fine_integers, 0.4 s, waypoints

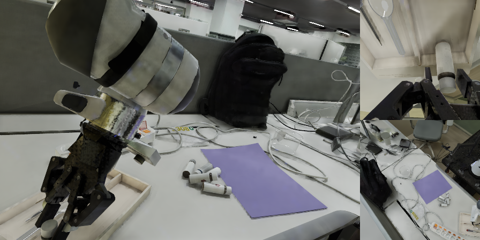R 353 343 67, -24 48 -84, -89 -46 0, 41. Camera 75 327 366, 80 -49 -36, -45 -87 18
35330,34272,6722,-23632,14352,6826,4061

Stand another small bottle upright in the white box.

35841,32731,9772,-23619,14386,6882,4104
